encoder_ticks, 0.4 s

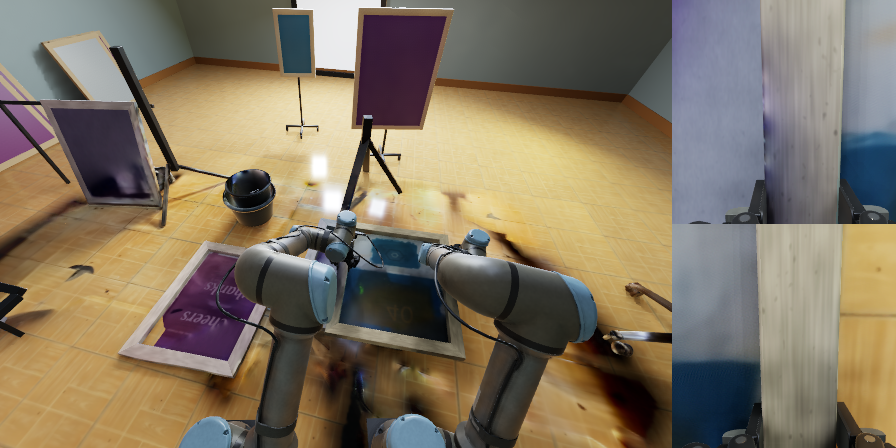R joints -109 -125 -98 -48 91 -7, 548 -556 150, 0 0 -100, -20 -98 0, 46. L joints -107 -134 -82 -56 90 -6, 636 -100 155, -1 -1 -100, -19 -98 1, 46. Camera -59 -42 1145, 70 -2 -71, -1 -100 2
812,626,928,1501,3080,1964,46,834,529,1113,1410,3077,1982,46

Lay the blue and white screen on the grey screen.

840,633,917,1506,3081,1998,6,860,530,1110,1413,3079,2007,6
